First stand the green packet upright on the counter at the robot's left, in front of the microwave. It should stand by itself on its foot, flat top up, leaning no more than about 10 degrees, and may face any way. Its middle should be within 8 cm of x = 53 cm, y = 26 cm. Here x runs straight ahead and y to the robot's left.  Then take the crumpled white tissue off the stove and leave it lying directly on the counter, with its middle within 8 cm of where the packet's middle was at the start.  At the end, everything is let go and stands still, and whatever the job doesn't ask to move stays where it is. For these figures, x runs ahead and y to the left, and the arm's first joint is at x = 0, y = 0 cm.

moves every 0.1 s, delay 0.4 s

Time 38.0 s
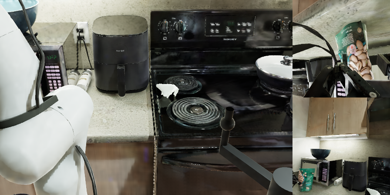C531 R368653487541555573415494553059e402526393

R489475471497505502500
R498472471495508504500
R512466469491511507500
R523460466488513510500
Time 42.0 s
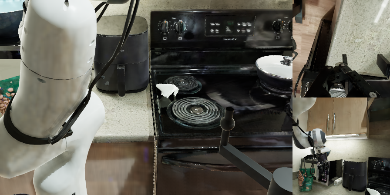C531 R447623482519597516469491595059e473508371

R532502527497501503500
R533502528497501502500
R533503530498501502500
R537503534498501502500
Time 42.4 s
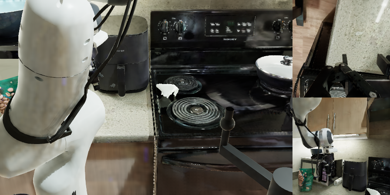C531 R457623486514598513472492596059e473508373

R530502530
R532501532498501500500
R534501534498501500500
R539501537498501500500
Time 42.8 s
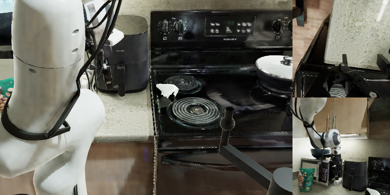C531 R467625491511599510475493596059e469508378

R534499533
R536499535499500497500
R537499535499500498500
R543500536498501499500
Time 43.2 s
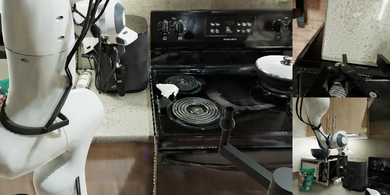C531 R476627497506600507477494597059e462508386

R535500529
R534500530497500500500
R532501532497500501500
R535501535497500502500
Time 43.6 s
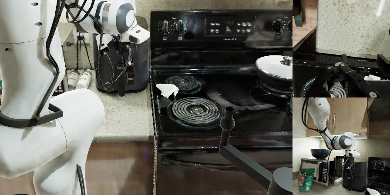C531 R487628504505600507480494598059e450510397

R528500530497499502500
R529502531497499502500
R529503533498499503500
R531503536498499503500
